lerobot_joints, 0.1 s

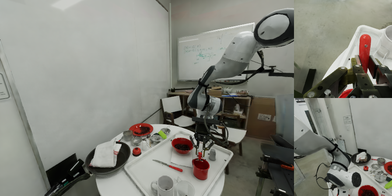R joints -19 39 -2 -119 54 116 20, 467 -8 193, -7 78 -62, 99 10 2, 15. Camera 392 565 649, 54 -80 -25, -84 -55 -6
{"j1.pos": -18.9, "j2.pos": 39.0, "j3.pos": -2.0, "j4.pos": -119.4, "j5.pos": 53.9, "j6.pos": 115.6, "j7.pos": 20.0, "grip.pos": 18}

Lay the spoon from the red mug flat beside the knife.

{"j1.pos": -19.0, "j2.pos": 36.2, "j3.pos": -2.3, "j4.pos": -122.0, "j5.pos": 53.0, "j6.pos": 113.6, "j7.pos": 21.0, "grip.pos": 0}
